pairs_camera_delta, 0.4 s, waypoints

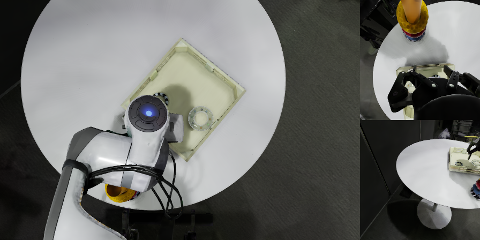R -104 51 838, -14 19 97, -70 -72 4, 88. Camera 963, 0 -12 -99

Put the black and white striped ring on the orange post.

position x=+35 y=-124 z=+75 rotation rx=+4.5 ry=+7.0 rz=-4.6
